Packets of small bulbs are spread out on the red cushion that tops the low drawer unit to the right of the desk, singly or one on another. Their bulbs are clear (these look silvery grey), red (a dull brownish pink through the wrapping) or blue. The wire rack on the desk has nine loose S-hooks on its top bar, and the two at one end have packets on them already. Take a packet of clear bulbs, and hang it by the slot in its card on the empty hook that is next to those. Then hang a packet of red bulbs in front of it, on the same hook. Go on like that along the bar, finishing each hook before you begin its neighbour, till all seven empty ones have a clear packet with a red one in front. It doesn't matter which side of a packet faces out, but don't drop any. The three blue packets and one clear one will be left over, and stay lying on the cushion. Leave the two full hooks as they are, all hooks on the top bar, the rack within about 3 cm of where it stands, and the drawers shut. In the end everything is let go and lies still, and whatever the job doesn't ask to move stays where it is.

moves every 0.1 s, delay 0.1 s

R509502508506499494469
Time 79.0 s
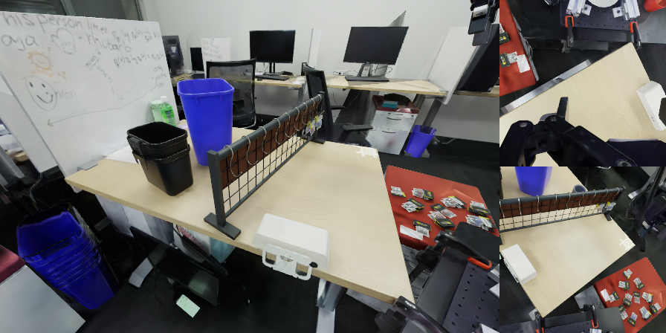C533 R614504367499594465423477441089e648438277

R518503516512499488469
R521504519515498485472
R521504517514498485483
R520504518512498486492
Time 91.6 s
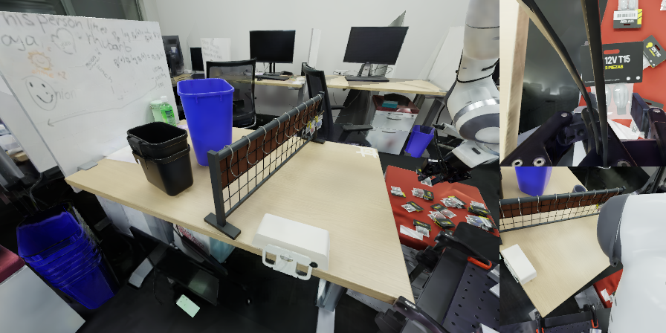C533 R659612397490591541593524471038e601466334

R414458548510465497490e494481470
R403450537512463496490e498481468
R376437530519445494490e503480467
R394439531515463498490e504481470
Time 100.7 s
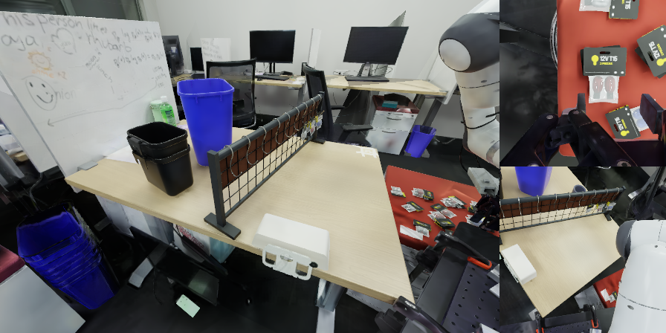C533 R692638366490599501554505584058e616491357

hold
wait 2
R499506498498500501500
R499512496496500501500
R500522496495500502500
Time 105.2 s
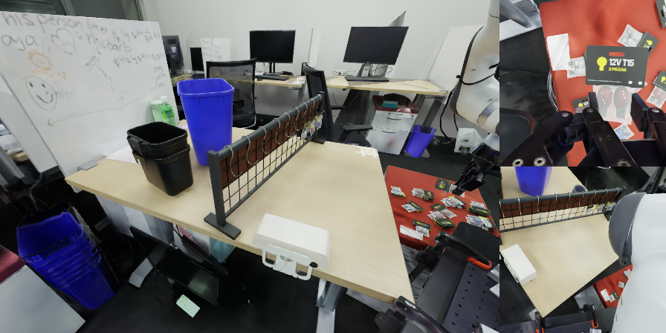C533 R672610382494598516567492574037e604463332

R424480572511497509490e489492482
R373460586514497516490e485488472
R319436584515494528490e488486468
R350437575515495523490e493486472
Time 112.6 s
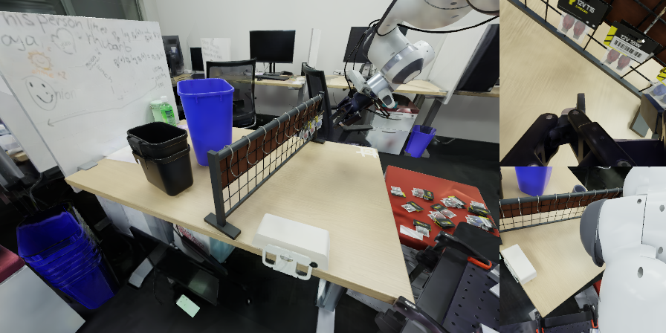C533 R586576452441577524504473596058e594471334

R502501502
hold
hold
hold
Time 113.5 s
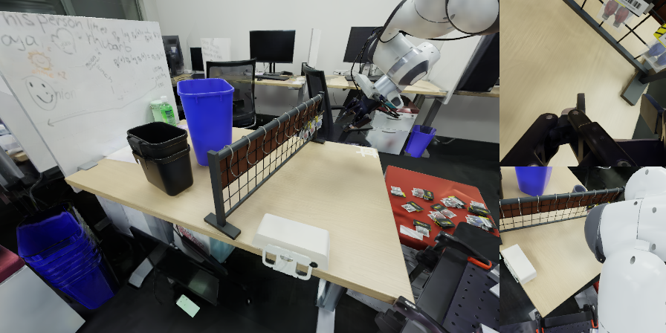C533 R599581456447581525497469595058e595476339

R625547512505492481500e526544539
R638551500503490479500e534549538
R645554485501488479500e541552535
R645555471497486480500e548554531
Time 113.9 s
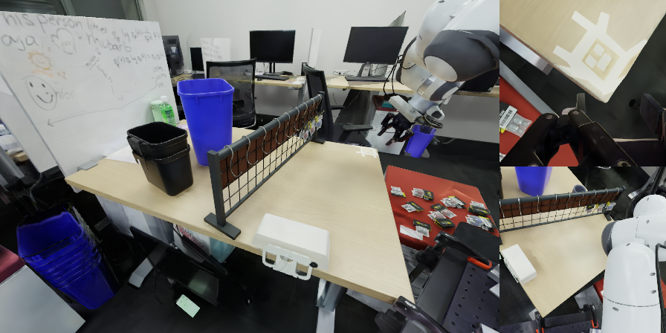C533 R660603458472593525474467591058e609496356

R638555457494485482500e552555524
R626553447492485485500e552553516
R610549440491486488500e549548508
R591543439491487491500e544542502
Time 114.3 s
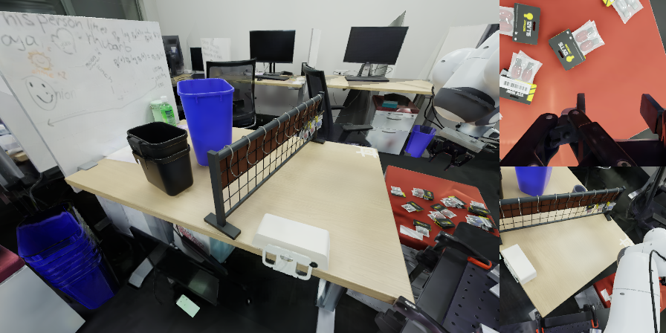C533 R716626436492599512449486585058e629517364

R571535445492489493500e536534498
R549526457493492496500e526525496
R526514476496495498500e515515497
R508503493e505505499
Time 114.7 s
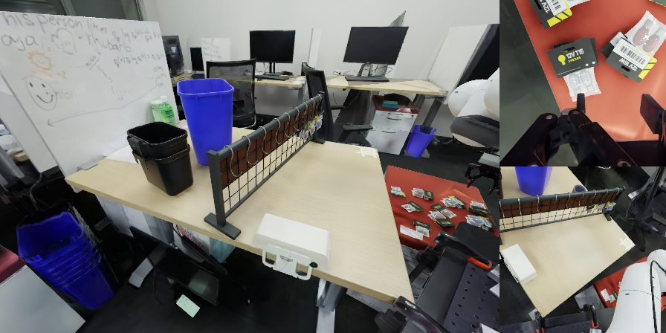C533 R742640415499600501438499578058e643530364

R500498501
R498498502
hold
hold
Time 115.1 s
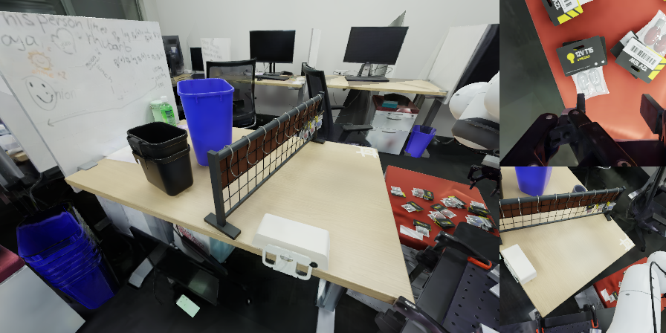C533 R744641413500600500436500577058e644531364

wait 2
R502501499500496500500
R504503497500493500500
R508508494500488500500
R511513493500485500500e519492499
R512519494501484500500e524492498
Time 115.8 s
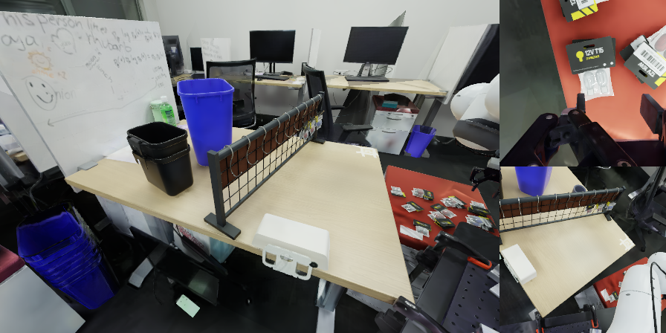C533 R746643411500600499427501568058e646532363

R511518496501485500500
R508512497500490500500
R502513499500496499500
R499512503e512495498
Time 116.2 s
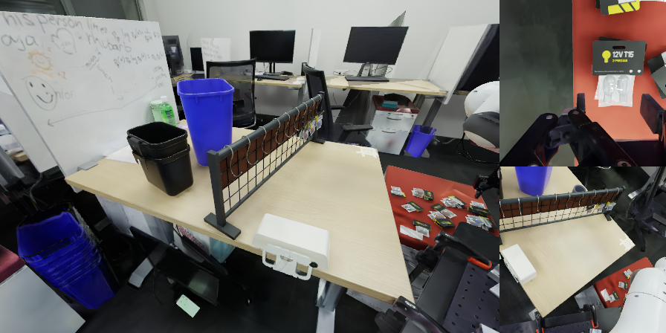C533 R749649409500600500416500554058e653531362

R501512501e515492498
R503507501
R503505501
R499508501
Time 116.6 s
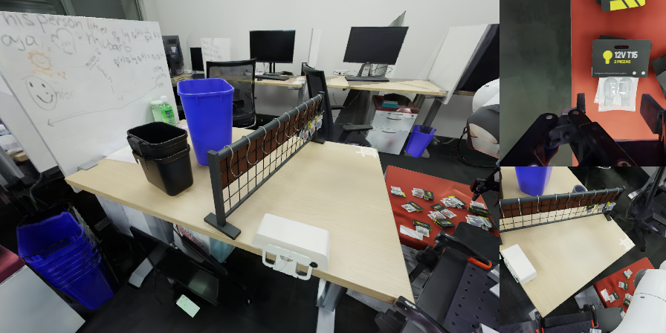C533 R750652409500600500416500554058e657529362

R499510501e509499498
R501506501e512496498
R502503501
R502502502
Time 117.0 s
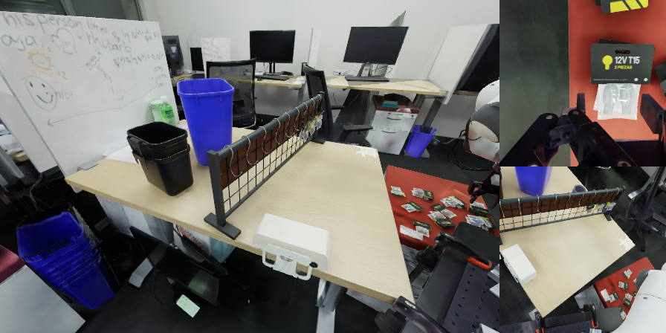C533 R749655409500600500416500554058e658529361

R500504501499500500467
R500504501499500500467e508497498
R502501500500500500471e508495498
R502499502501500500481
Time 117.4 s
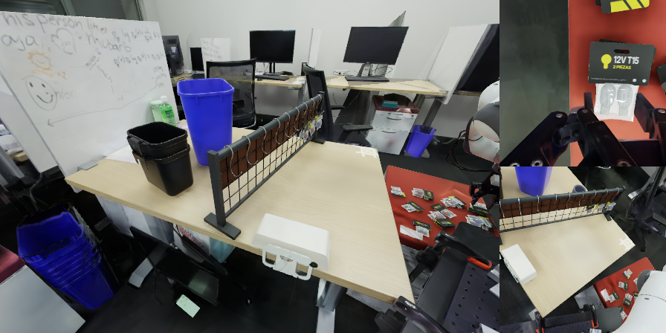C533 R749656409500600499416500554041e660529361

R502499501500500500488
R498501501500500500488
R501501500500500500488
R502500499
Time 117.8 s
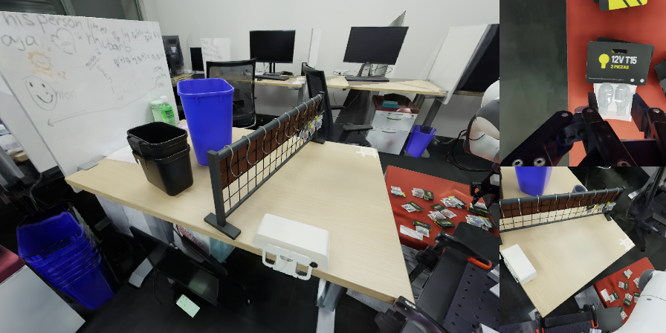C533 R749656410500600499416500554038e661528361

hold
hold
hold
hold
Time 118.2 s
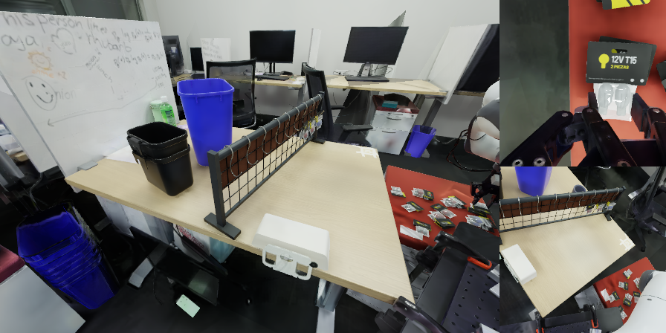C533 R749656410500600500416500554038e661528361

hold
R500491500
R499483501
R496474502499502496490
R493473502498503492490
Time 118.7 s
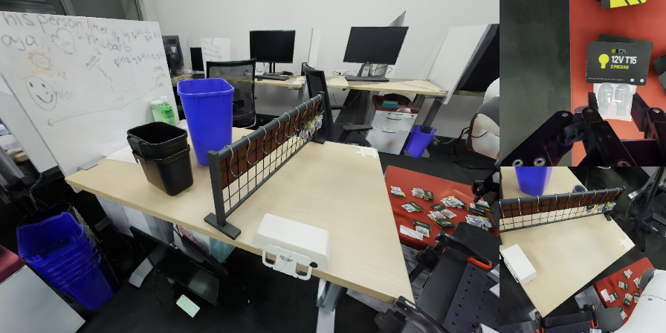C533 R750652410500600500416500555038e659526361

R490475502496505486490
R490476503496506484490e458487507
R490475504497507483490e458490505
R490474504497507484490
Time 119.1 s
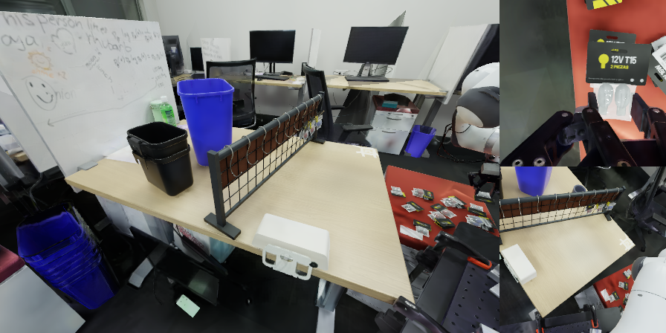C533 R747643412516599495421516559038e647521364

R490475503497507484490
R488476505497506483490
R489478505498506482490
R489477505499506482490
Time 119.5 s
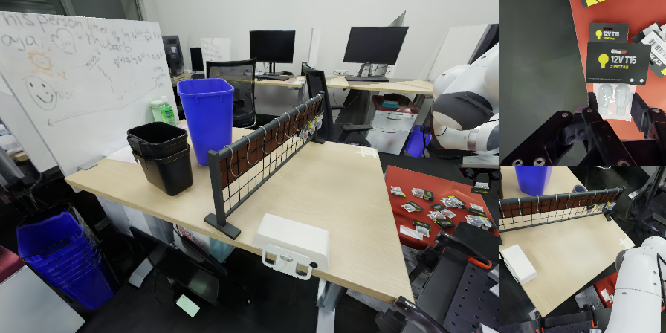C533 R742633415538592489433535565038e630521365

R488477506499506483490e466508492
R488477506499506483490e470507492
R490480506499505486490
R492484505500504488490
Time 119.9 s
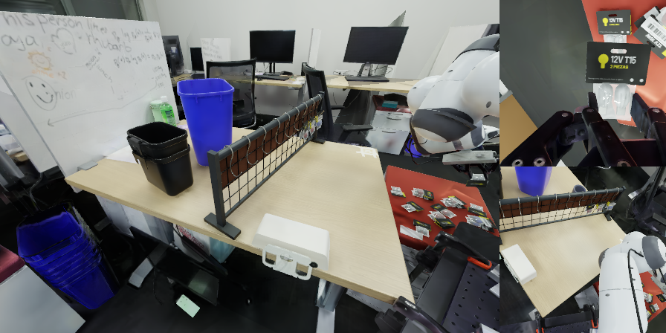C533 R737623418560579483451552570038e614526361

R496492501500502493490
R500497499e499497500
R503498499e505490503
R502498501
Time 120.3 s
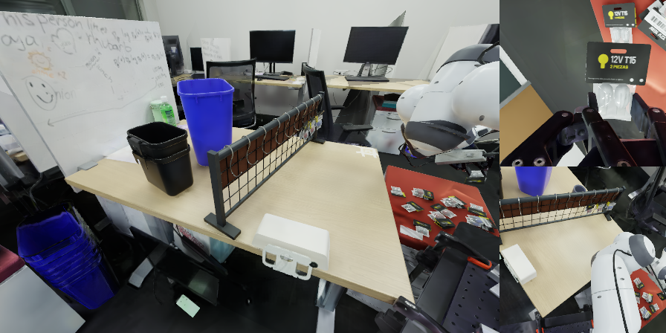C533 R735620419566573482458556571037e609529360

hold
R498501500
hold
R501498500
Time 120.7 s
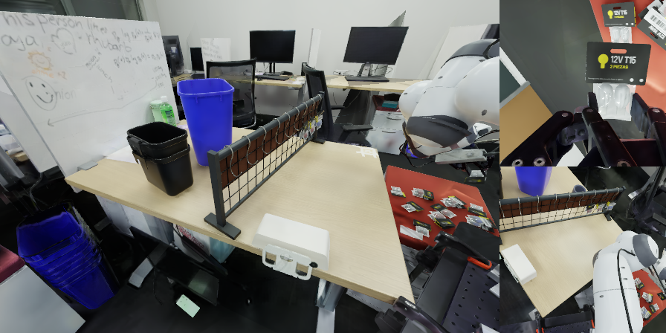C533 R735620419566573482457556571037e610527360

hold
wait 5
R495498504502501501490e498497500
R479491514508503502490e489489497
R454481527516506505490e476478492
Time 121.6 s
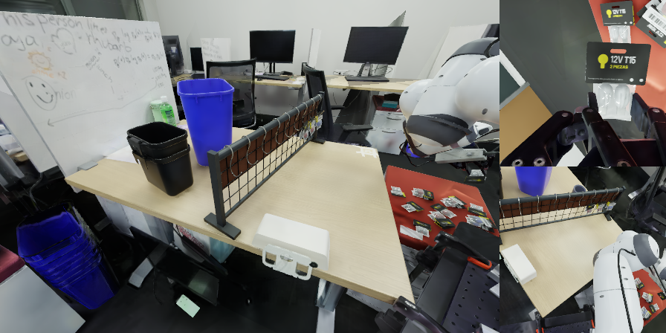C533 R734619420565574483458553573037e608525359

R426472536522509509490e462467484
R406465537526512513490e454460476
R390462536529515517490e452454468
R377461529529518523490e453449459
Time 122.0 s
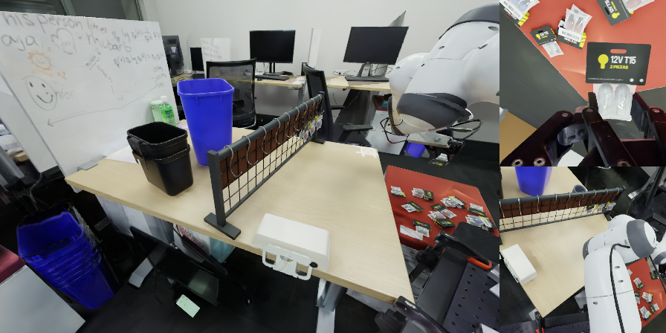C533 R702608437551586503465518592037e595511352

R365462518527519528490e457446450
R359462506524520533490e464444443
R357464492519521537490e473445438
R361466479513520539490e484447437
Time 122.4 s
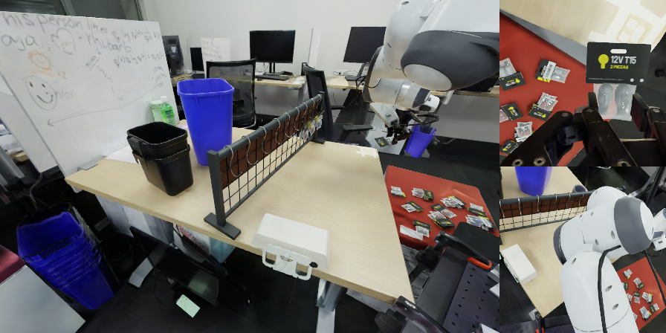C533 R644593445515595528498472596037e580489333

R371468468507519539490e494451440
R383472460502518538490e503456445
R398476455497516535490e509462452
R416480455494513530490e513469461
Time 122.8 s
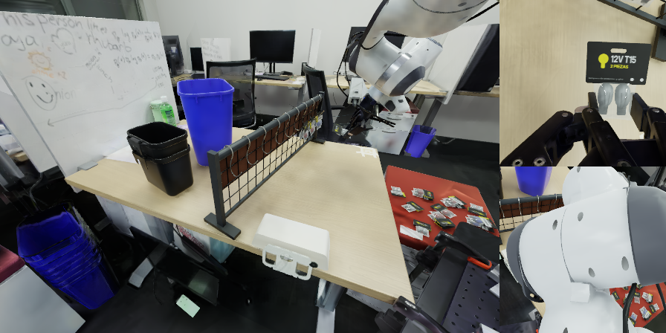C533 R590580433472588538541475588037e577469310

R435484460493511525490e514475470
R455488470494508518490e512483479
R475493482496504510490e507491489
R492497494499501504490e502497496
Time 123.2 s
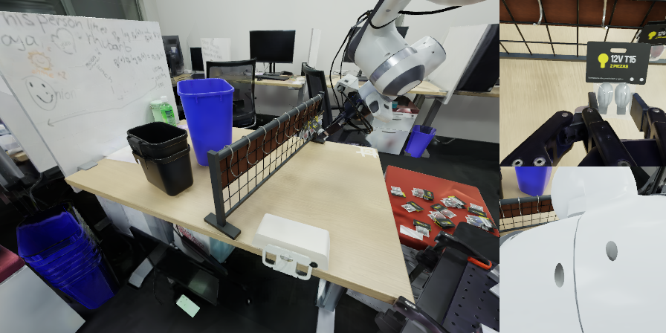C533 R566575419451579537557497582037e582460298

hold
hold
hold
R499498501
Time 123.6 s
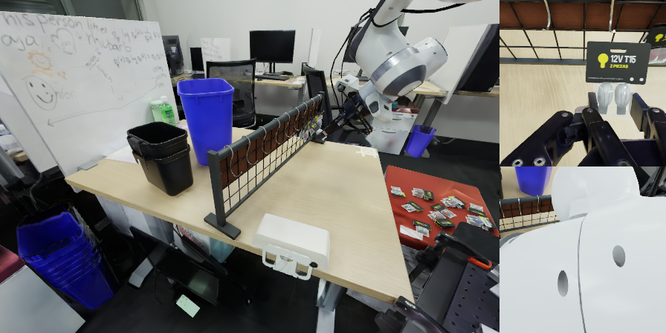C533 R564574417448577537558500582037e583459297

hold
hold
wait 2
R493500505
R485500510
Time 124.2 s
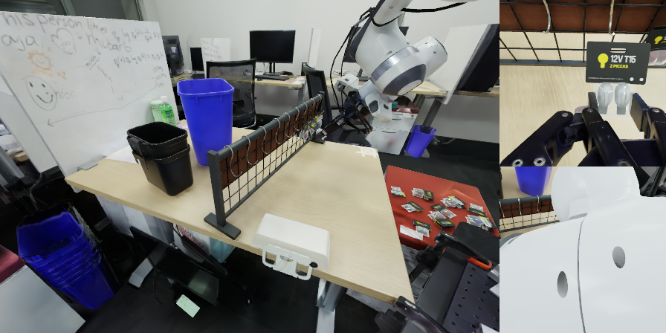C533 R563574418448577537558500582037e582459297

R485503511
R492506508
R498506505
R497505504
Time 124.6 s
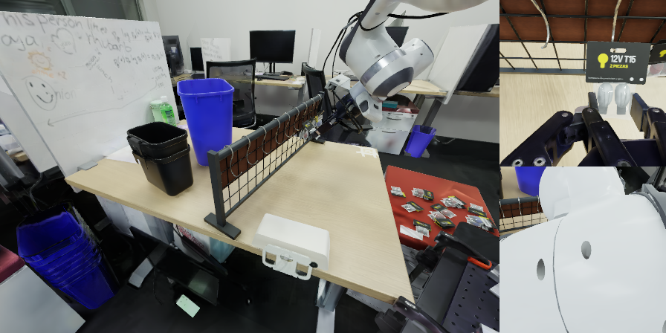C533 R559575421448577537558500582037e579463299

R496507503
R496508503
R496506504
R497506504
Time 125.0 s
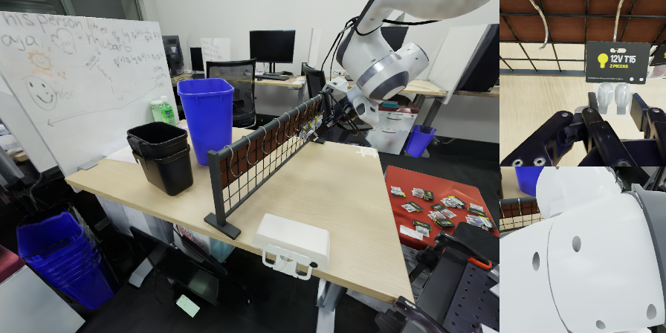C533 R557577421448577537558500582037e578464300

R496508505502500502490
R494509506504500505490
R493511507505500508490
R494510506506500509490
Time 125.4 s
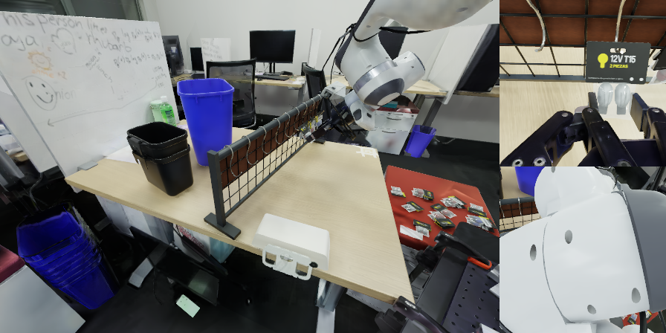C533 R555580423445574539558500582037e576467302

R495509505506500508490
R497506503504501504490
R496504503503500504490
R494503504503500505490
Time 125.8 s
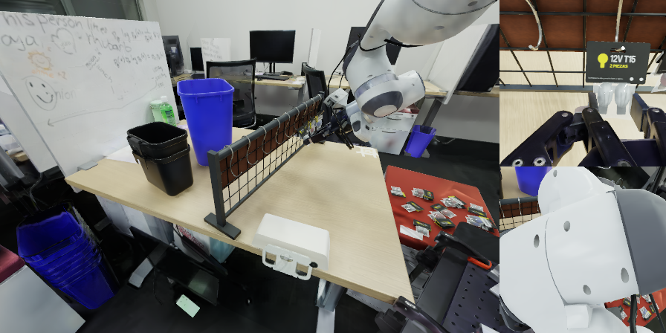C533 R554583424439566544558500581037e575469305

R495505505504500506490
R496506505504500505490
R495503504504500504490
R498502503502500502490
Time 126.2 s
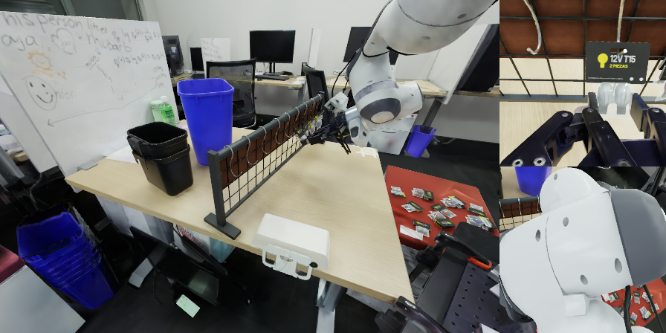C533 R551584426434559547558500582037e574471306

hold
hold
hold
hold
